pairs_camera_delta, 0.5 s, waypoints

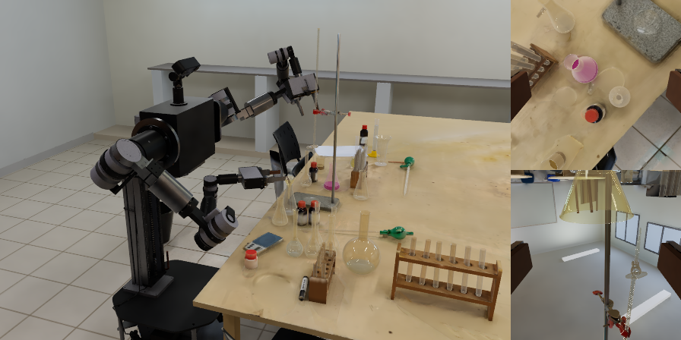R 102 22 1969, 98 -7 20, -21 -34 92, 71. L 254 -275 2194, 30 95 -3, -92 28 -28, 74. Camera 874, 0 -94 -34

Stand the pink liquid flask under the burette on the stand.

R: position x=+0 y=+0 z=+0 grip=+1 | L: position x=+47 y=+115 z=+15 rotation rx=-18.0 ry=+13.0 rz=+15.3
